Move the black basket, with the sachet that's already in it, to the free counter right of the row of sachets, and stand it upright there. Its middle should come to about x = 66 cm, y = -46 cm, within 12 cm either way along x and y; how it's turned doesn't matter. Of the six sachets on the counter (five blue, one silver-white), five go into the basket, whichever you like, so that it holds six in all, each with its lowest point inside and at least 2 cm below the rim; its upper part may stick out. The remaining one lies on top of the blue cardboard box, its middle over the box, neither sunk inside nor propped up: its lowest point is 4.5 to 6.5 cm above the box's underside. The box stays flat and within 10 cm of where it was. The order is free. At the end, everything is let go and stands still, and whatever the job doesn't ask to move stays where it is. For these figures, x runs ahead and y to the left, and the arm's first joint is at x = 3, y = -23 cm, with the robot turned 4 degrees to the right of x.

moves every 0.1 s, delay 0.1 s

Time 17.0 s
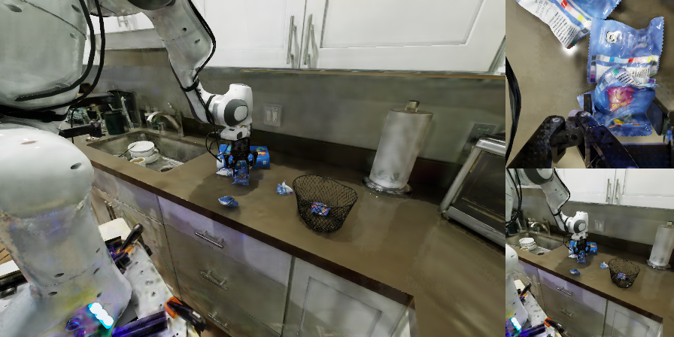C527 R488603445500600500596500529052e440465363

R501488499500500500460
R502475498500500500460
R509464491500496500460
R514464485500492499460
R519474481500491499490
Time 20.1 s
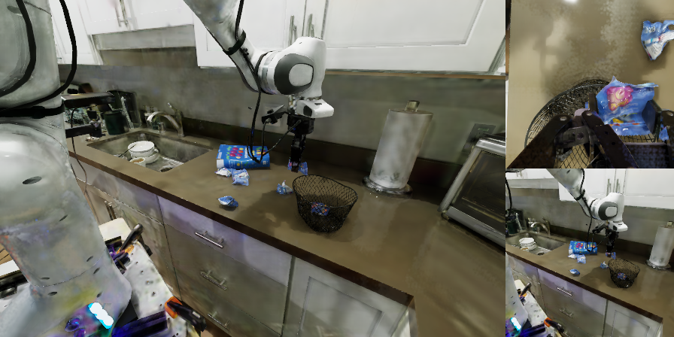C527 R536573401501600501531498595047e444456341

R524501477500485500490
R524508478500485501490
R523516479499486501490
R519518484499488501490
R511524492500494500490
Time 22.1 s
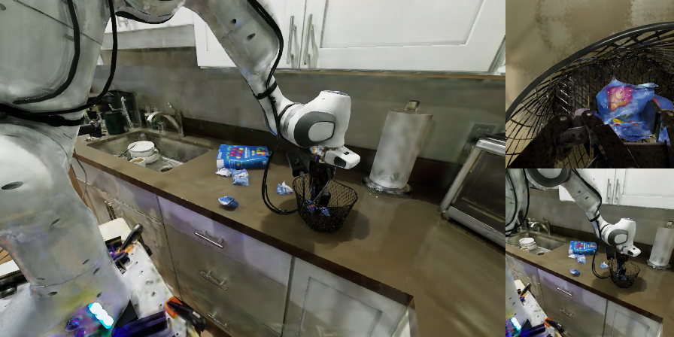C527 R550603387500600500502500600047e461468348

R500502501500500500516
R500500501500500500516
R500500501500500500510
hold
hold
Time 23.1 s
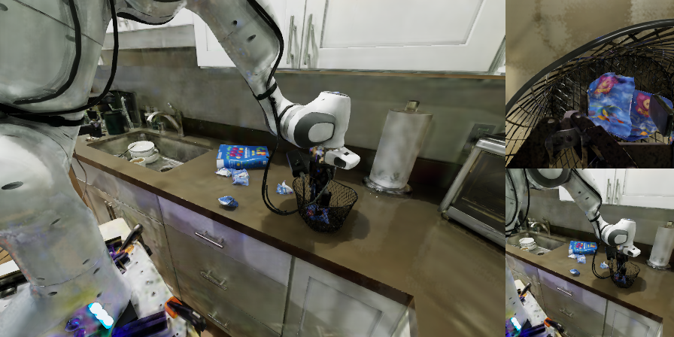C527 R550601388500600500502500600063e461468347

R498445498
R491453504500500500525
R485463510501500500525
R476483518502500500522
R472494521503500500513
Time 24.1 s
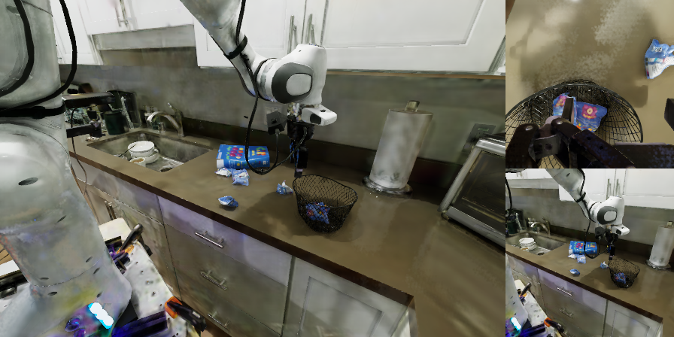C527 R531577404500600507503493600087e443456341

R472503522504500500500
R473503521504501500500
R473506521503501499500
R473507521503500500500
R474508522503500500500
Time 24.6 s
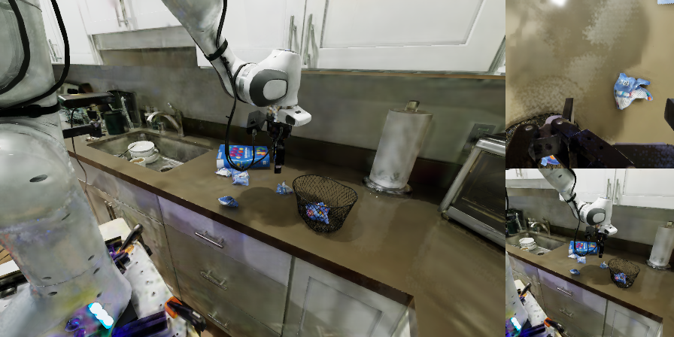C527 R518579415500599512503488599087e439455341

R474508520503501500500
R474509521503501499500
R473510521504500500500
R474510521504500500500
R475510521503500500500
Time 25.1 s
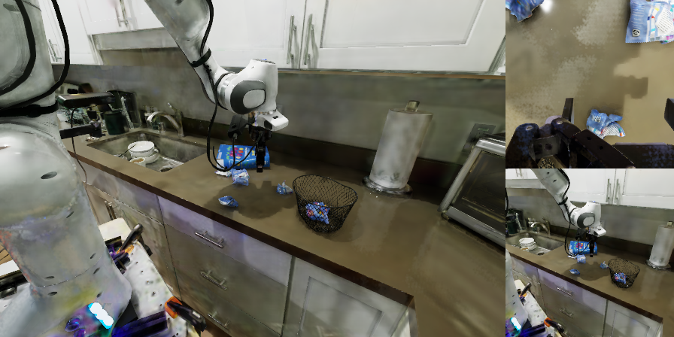C527 R505584426500598517503483598087e437455344

R475510522503501499500
R476509520
R481508515502500500500
R485506512502500500500
R493503507
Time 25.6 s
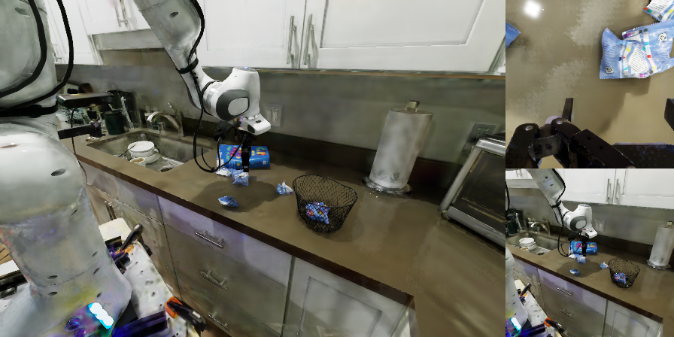C527 R493588436501598521504479598087e436456347

R493503505
R493503505501500500500
R491504507
R493503505
R495502503
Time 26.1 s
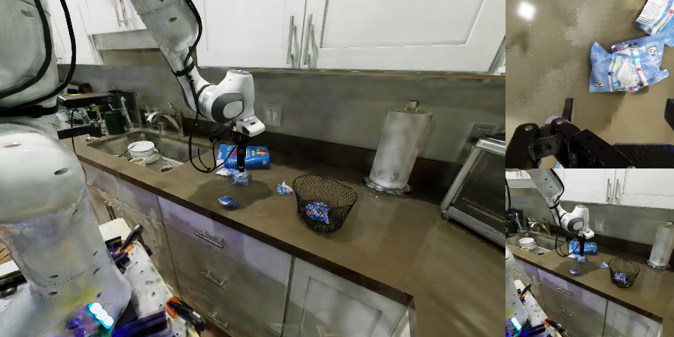C527 R489590440501597523504477597087e436456349

R495502504501500500500
R494503505
R494503504
R497501502
hold
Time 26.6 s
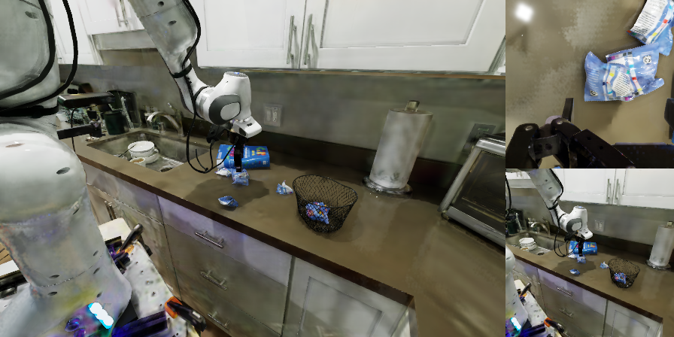C527 R487591442501597524504476597087e436457350

hold
hold
R500510501
R500521503
R501530506
R501530509
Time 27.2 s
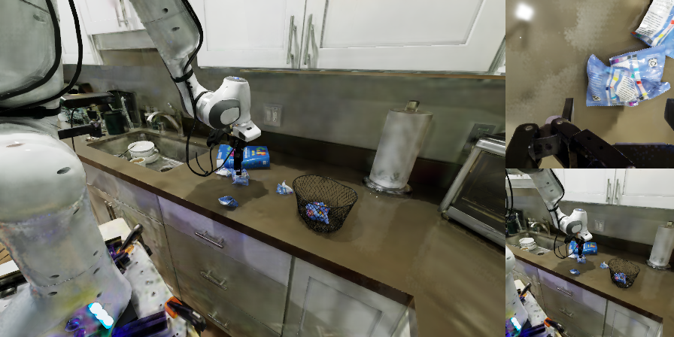C527 R487596442501597523504477597087e437459353

R500524508
R500521507
R500516505
R500513505
R499507503501500500460
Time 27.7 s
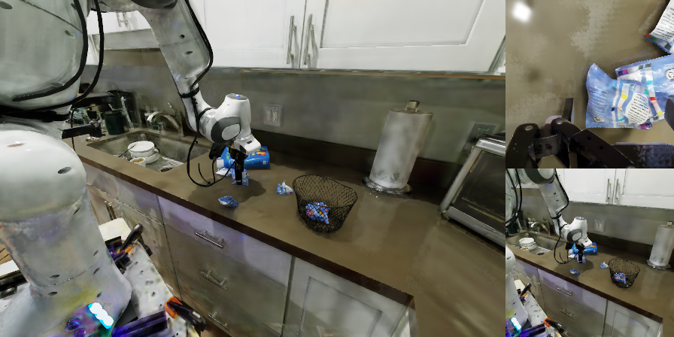C527 R487608445501597524504476597087e443465361

R499502502501500500460
R500500500501500500460
R500500499500500500460
R500500499500500500460
R499501500500500500460
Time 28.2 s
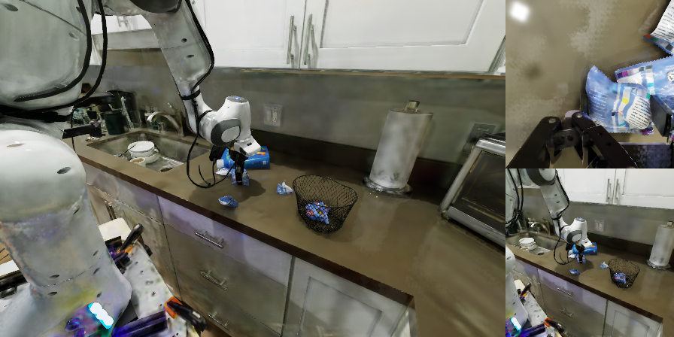C527 R487609446501597524504476597061e443465361

R500488499500500500460
R502474498500500500460
R509463490498500501490
R515462484497500501490
R521472481496500500490
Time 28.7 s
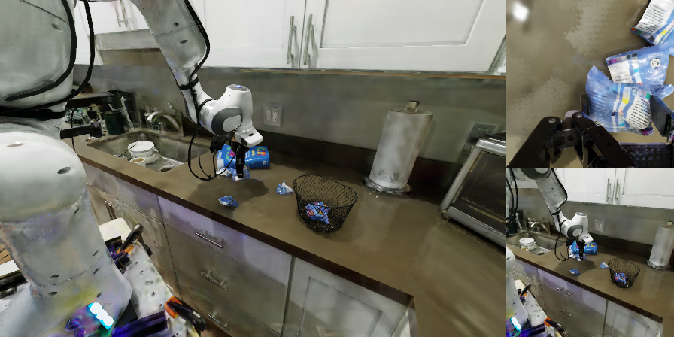C527 R489598444501597524504476597061e440461356

R520477483497500500490
R519480483497500500490
R520478483497500500490
R520477482496500500490
R519478483497500500490
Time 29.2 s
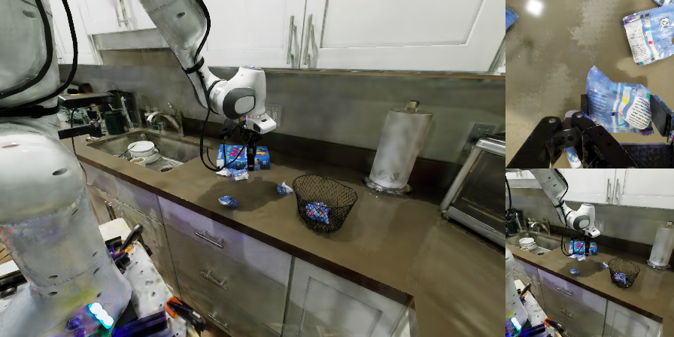C527 R499586435501598519505481598061e437456348

R519478483497500500490
R519478482497500500490
R520477483496500501490
R520477483497500501490
R512487490
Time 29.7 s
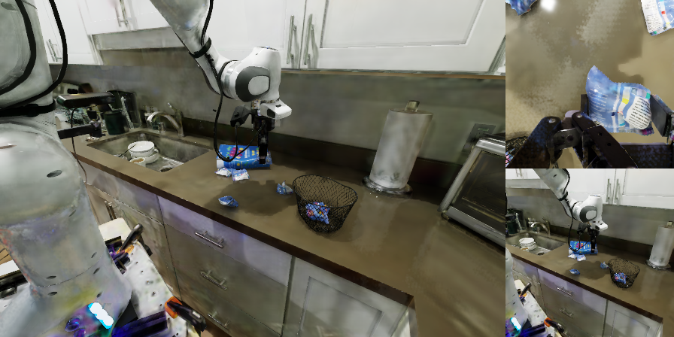C527 R510574425500599513505487599061e436454342

R504496496
R498502501
hold
hold
hold
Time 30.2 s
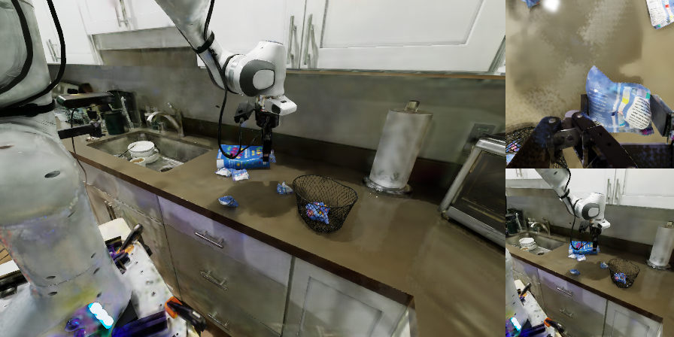C527 R511573424500599513505487599061e436454341

R513500491
R525500482
R529500478
R525500481
R523500483
R527500480
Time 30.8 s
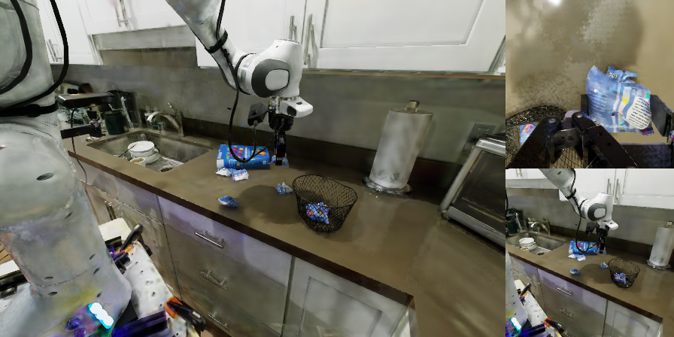C527 R523573416501599513505487599061e439454341

R528501479
R527500481
R526500481
R527500480
R527500481
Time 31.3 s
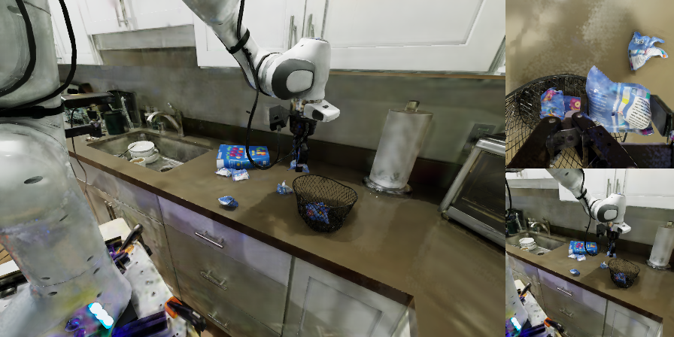C527 R537573404501599513505487599061e444456341

R527500481
R528500481
R528501480
R527501480
R524510483
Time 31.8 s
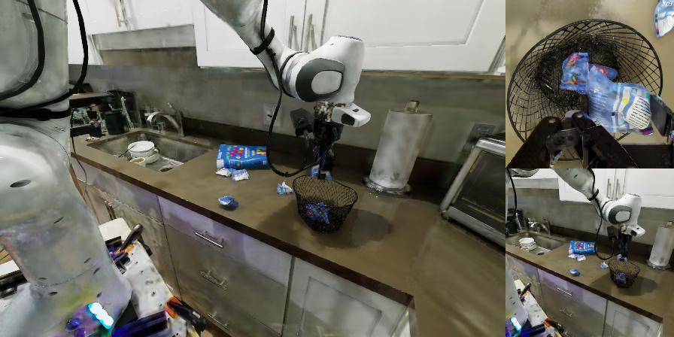C527 R553574392501599512505488599061e452460342

R522519485
R519523488
R512528493
R504530499
R500532502
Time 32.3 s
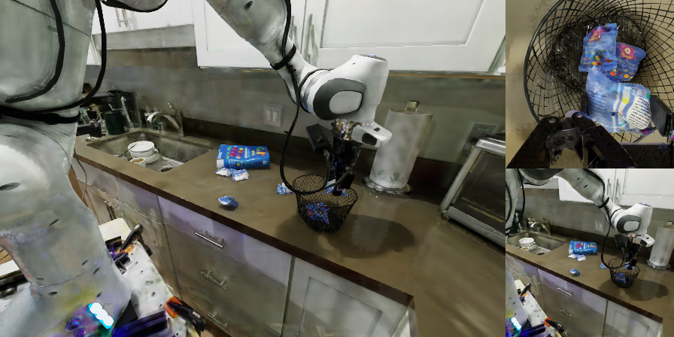C527 R560584386500599512505488599061e459465343

R501521502
R501514501
R500513501
R500517501
R500516501
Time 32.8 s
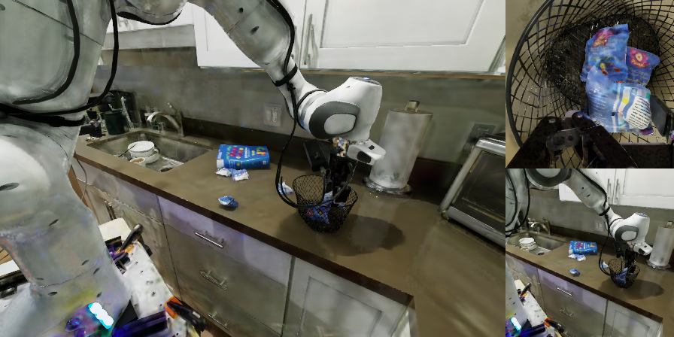C527 R560595386500599512505488599061e463469346

R500509502
R500507501
R500508501
R500509501
R500508501
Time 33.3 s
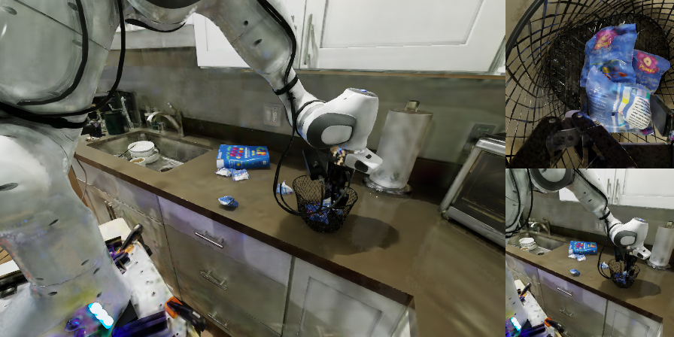C527 R560600387500599512505488599061e465471347

R500506501
R500503501500499500516
R500501501500499500516
R501500501500500500516
R500501500500500500510
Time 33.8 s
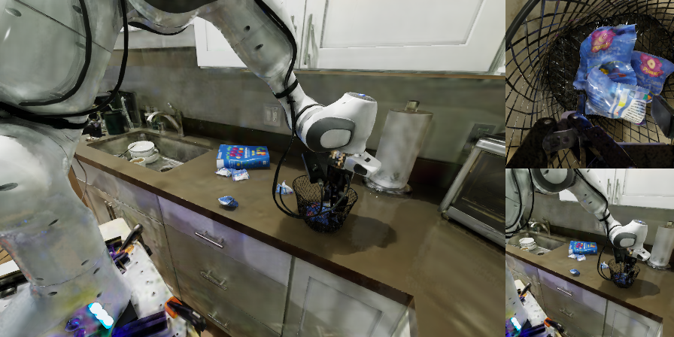C527 R560602387500599512504488599075e466472347

hold
hold
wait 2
R500486499
R500473497
R498454494
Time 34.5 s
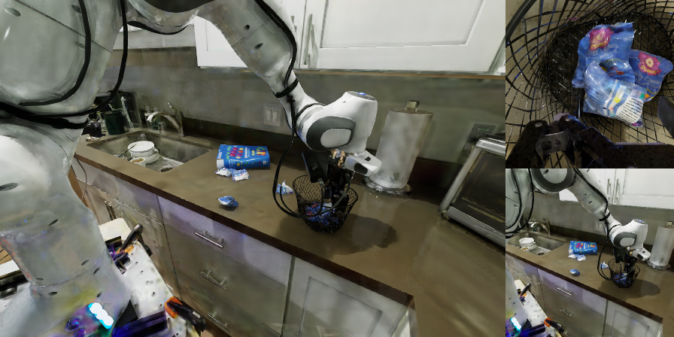C527 R561599387501599513504487599077e465471347

R496447492
R489455501500500500510
R483466509499500500510
R476486519499499500508
R474495522
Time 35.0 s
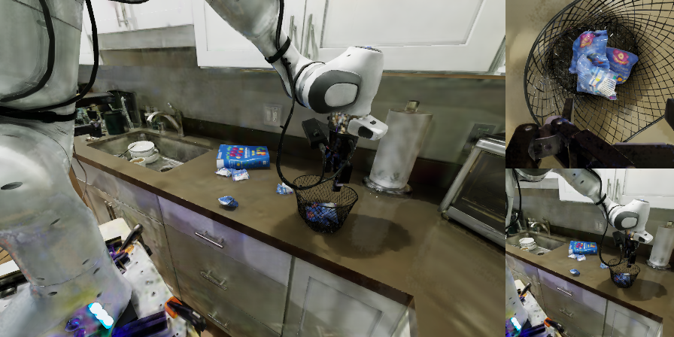C527 R557578388501599513503487599088e455462342

R475500521500499501500
R476499522499499500500
R475498523499499500500
R474499523
R475500522500499500500
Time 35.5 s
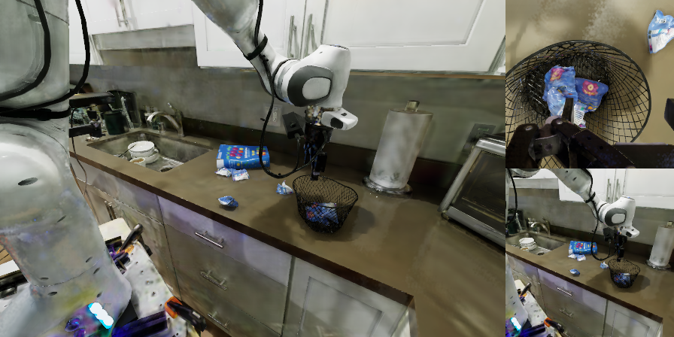C527 R544577401500599512501488599087e449459343

R476501521500498500500
R476500523
R475502523499499499500
R474503522
R475503521499499500500
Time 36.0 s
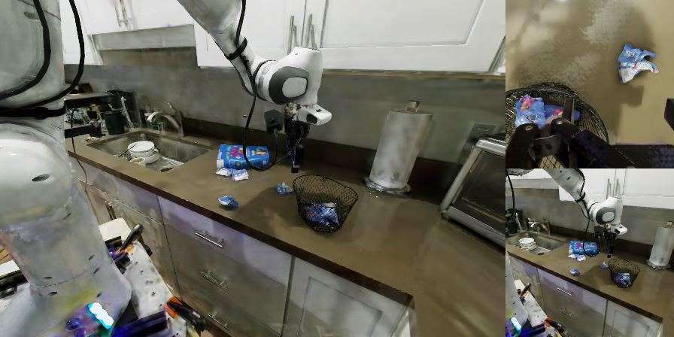C527 R531578413500599511498489599087e445458345

R475504521
R476505521500499500500
R475507521
R475508521500499499500
R476509520499498500500
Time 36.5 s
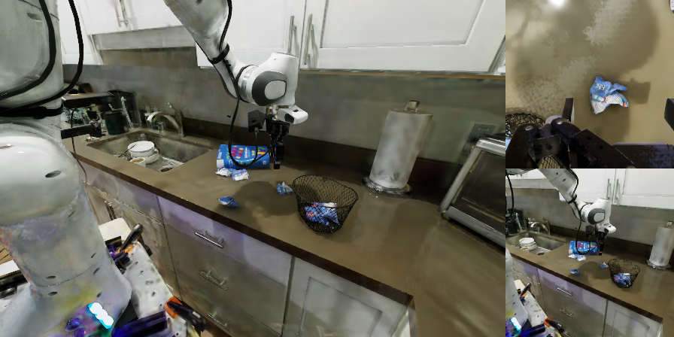C527 R517581426499599511495489599087e442458348

R476509521
R476509522
R476509522500499499500
R476509521
R476510520499499500500
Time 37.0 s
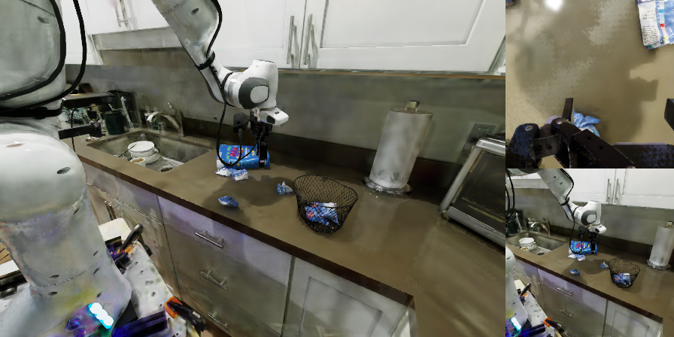C527 R504585437499599510493490599087e440459352

R477509521499499500500
R477508522500499500500
R479508520500499500500
R483507515
R487505513499499500500
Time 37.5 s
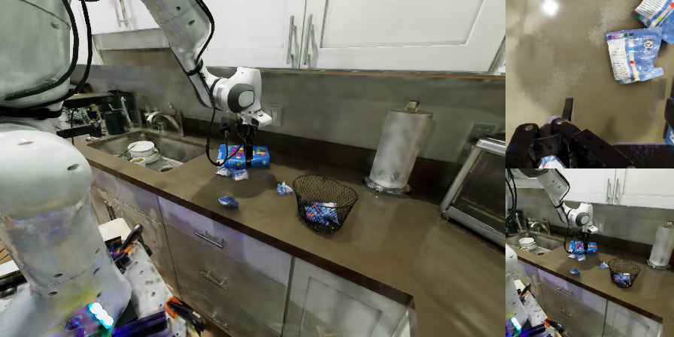C527 R493589447499600510491490599087e439461357

R493503507
R494503505
R494503505
R492503507
R493502507
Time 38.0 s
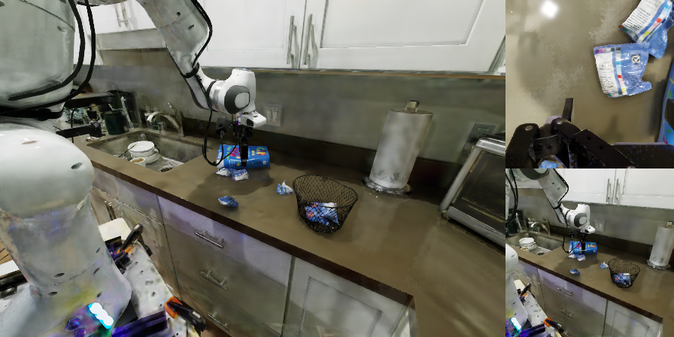C527 R489591451498600509489491599087e438462359

R496502505
R496502505
R495503505500499499500
R495502504
R497501502
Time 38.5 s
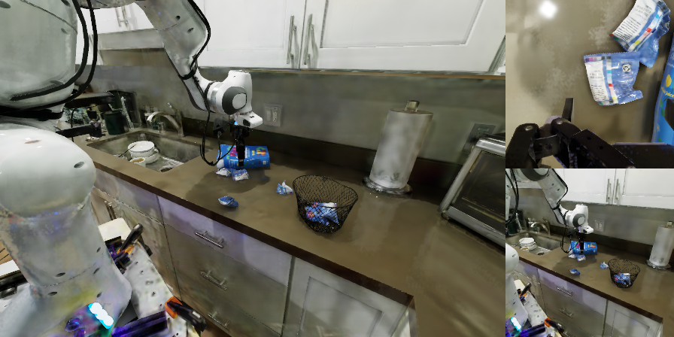C527 R486592454499600509489491599087e438463361

hold
hold
hold
R501511500499501500500
R501521500498502500500
R501530502
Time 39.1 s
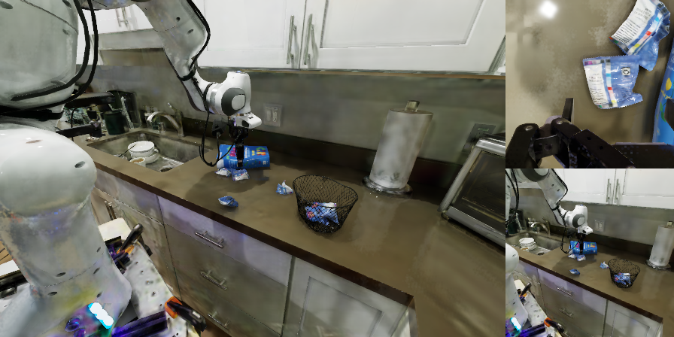C527 R485595453499600508489492599087e438464362

R501529503
R500524502
R500522502
R500517503
R499514503
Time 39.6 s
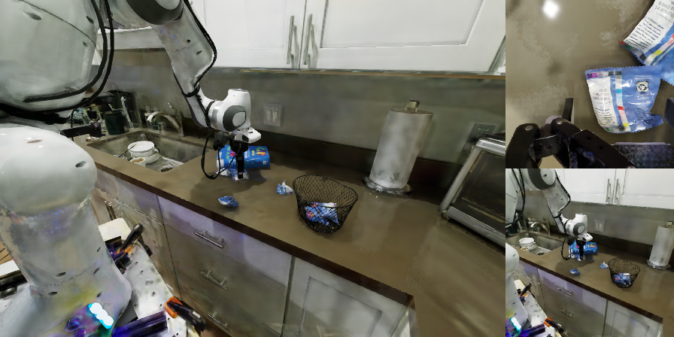C527 R486609454500600507490493599087e441470369

R499506502500500500460
R499501501500500500460
R500499501500501500460
R500500500500501500460
R500500500500500500460
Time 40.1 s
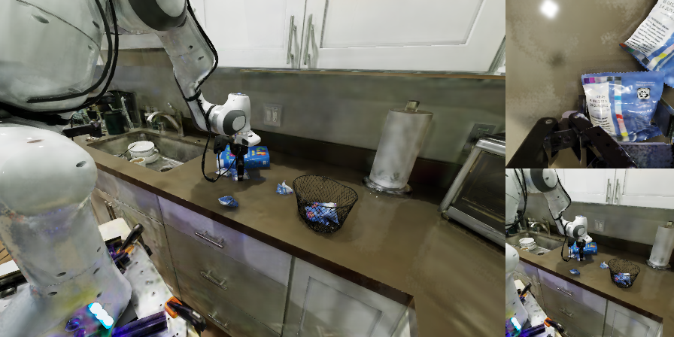C527 R486611455500600508491492599062e442471370

R499501500500500501460
R501487498500500501460
R503473497500500500460
R510461490
R515462482
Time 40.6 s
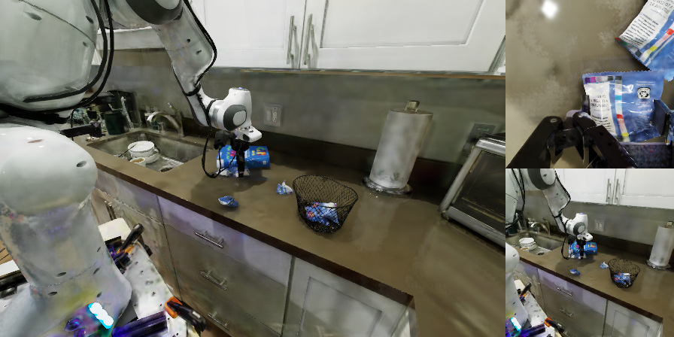C527 R487604454499600508491492599059e441469367

R520471478500500499490
R520476479
R517478480500500498490
R518478480
R519477480
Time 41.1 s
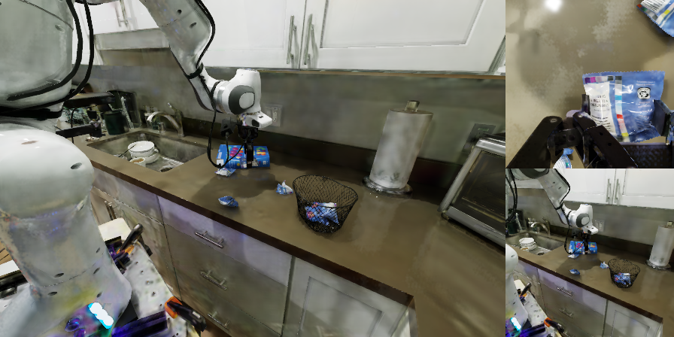C527 R496589444501600508491492599059e439461357

R519477480500499499490
R519477480
R517477480501500498490
R518477480
R518477480
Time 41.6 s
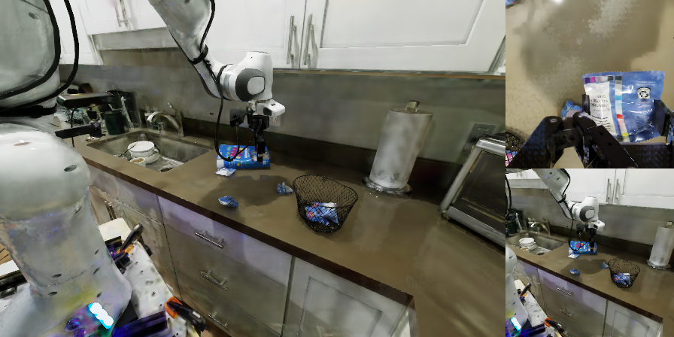C527 R506578435503600509490491599059e437457349

R511487488
R503496497
R498503502
hold
hold
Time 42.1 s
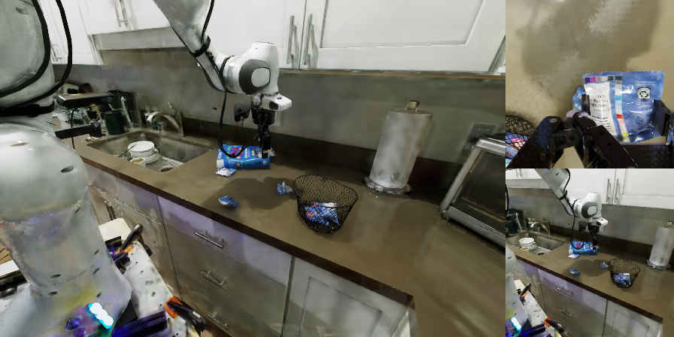C527 R510573431503600509490491599059e436455345

hold
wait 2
R511499489500505500490
R521500479499509500490
R523500476499508500490
R520500479499508501490
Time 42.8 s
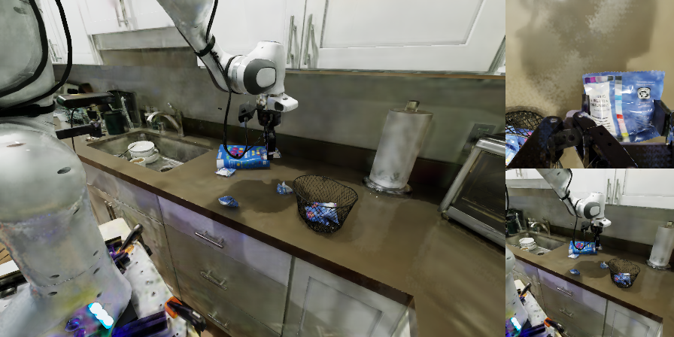C527 R516573425504600509498492600059e437455345

R520500479499510502490
R523500477499510502490
R524500478500509501490
R522501479500510501490
R522501478499510501490
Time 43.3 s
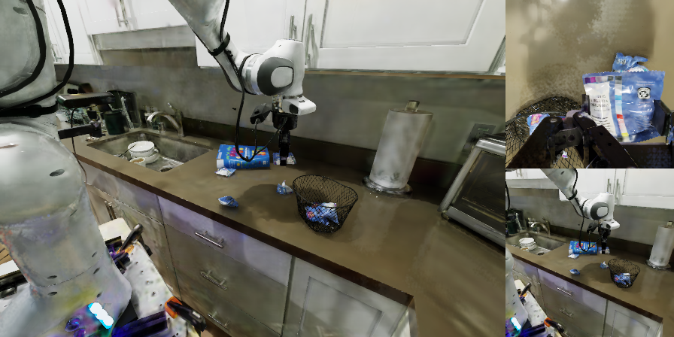C527 R527573414504600507516493598059e440455343

R524501478499510502490
R524500479499510502490
R523500479500509501490
R523500478500509501490
R522501479500510501490
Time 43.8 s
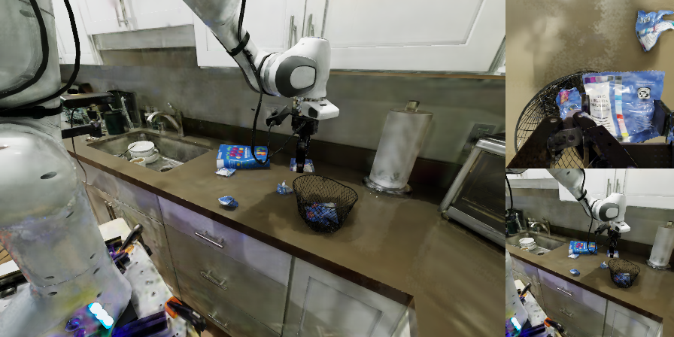C527 R539573401504600505534494594059e444457343

R524501478499509502490
R523507479499510502490
R522513481499511502490
R520515483499509501490
R513523490500505500490
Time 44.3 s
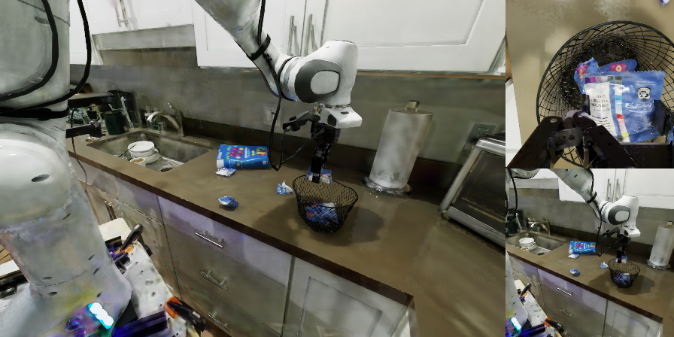C527 R552578388502600503552497585059e450460345

R505528497
R502532499
R503520500
R502512501
R500512502
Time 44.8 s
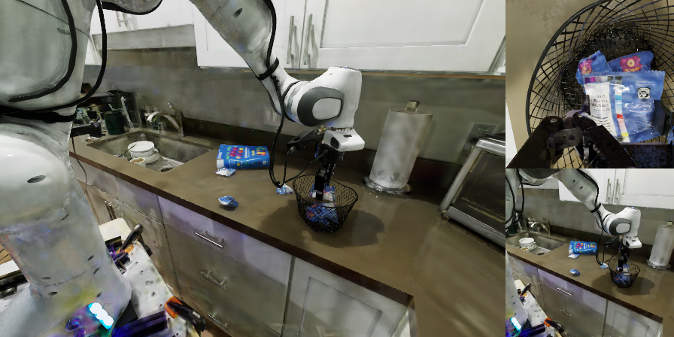C527 R553588387502600503553496585059e456465348

R500517501
R501516501
R501509501
R501507501
R501508500
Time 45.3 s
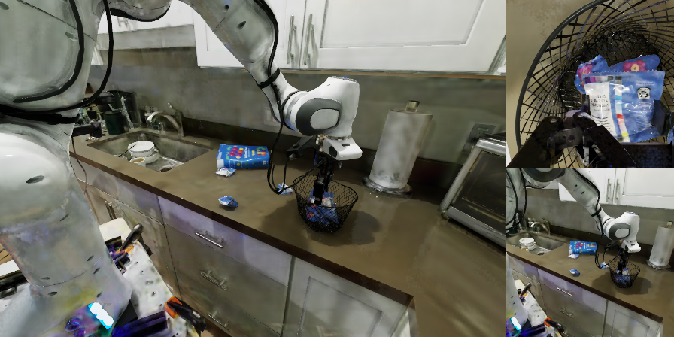C527 R553594387502600503553496585059e457466349

R501509501
R500508501
R500505501
R500503501500499500516
R501502501501499500516
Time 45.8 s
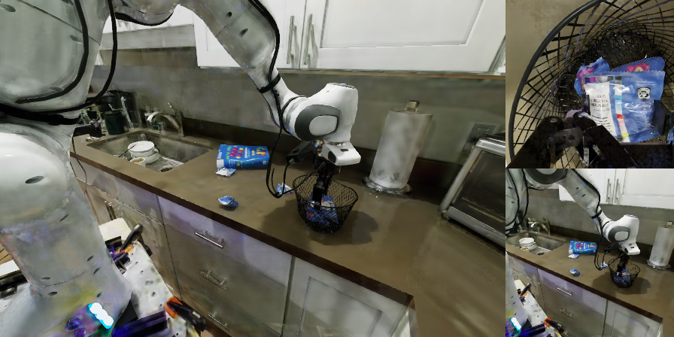C527 R553598387502600503553496585059e459468350

R500501501501500500516
R501501500500500500510
hold
hold
hold
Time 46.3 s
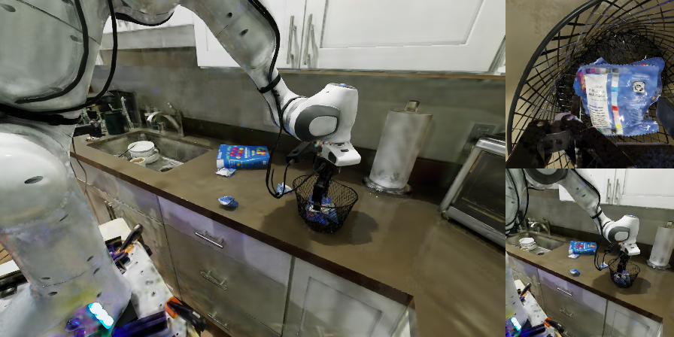C527 R554598387502600503552496585075e458467349

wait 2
R500486499
R499473499
R495456499
R491450499
R479465501500501501512
R469481504499501501512
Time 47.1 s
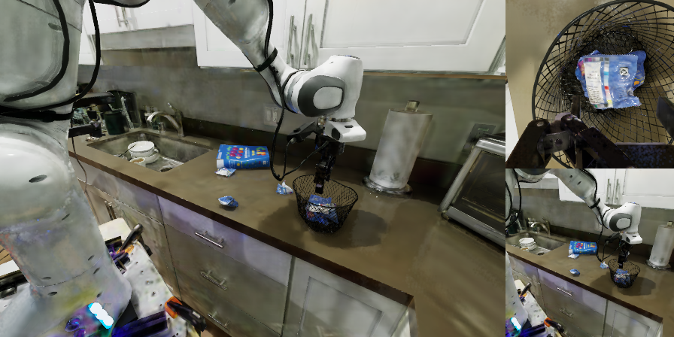C527 R551579388502600504553496585078e451461345

R467493505499500500509
R469495506
R467497504
R466500504
R465502507
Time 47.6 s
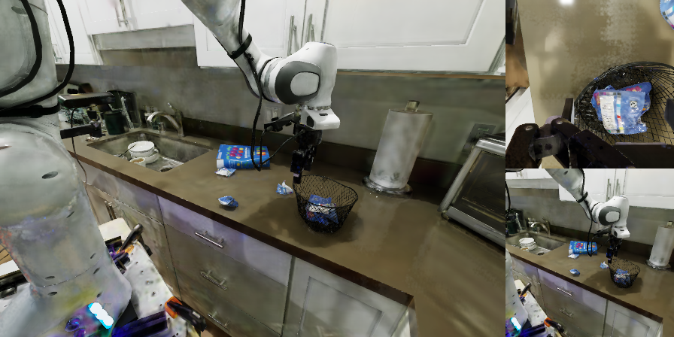C527 R535577391501600503553497585087e442455339

R465501506499501500500
R467502505
R467503506
R466506506
R466507506
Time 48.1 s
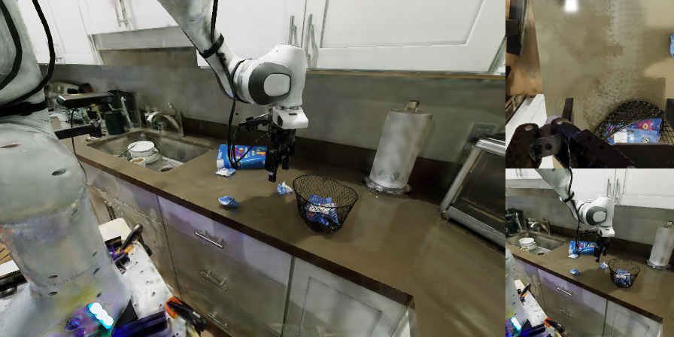C527 R518578394500600502554498584087e434452335

R467508506
R468509505500501500500
R468510505
R468510505
R467511505
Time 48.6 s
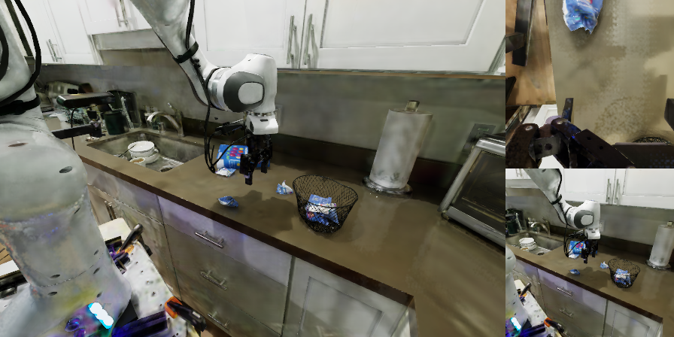C527 R500583398500600501555499584087e429450331

R468512505499500500500
R472511505
R478508505
R482506503
R489503501
